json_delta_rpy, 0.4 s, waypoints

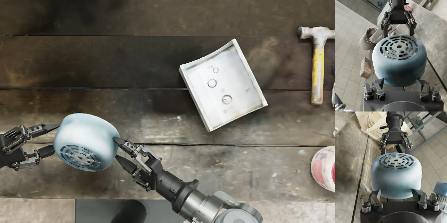R 359 -77 149, 50 81 -29, 62 -10 78, 71. L 387 56 149, 34 -86 -39, -61 12 -78, 71. Camera 415 -213 804, 4 4 -100, 0 -100 -4

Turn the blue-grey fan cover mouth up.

{"right": {"position": {"x": 10.1, "y": -25.0, "z": 40.0}, "rotation": {"roll": -1.3, "pitch": -23.1, "yaw": 7.4}, "grip": 0.79}, "left": {"position": {"x": 0.1, "y": -30.0, "z": 35.0}, "rotation": {"roll": -6.6, "pitch": -21.5, "yaw": -4.6}, "grip": 0.79}}
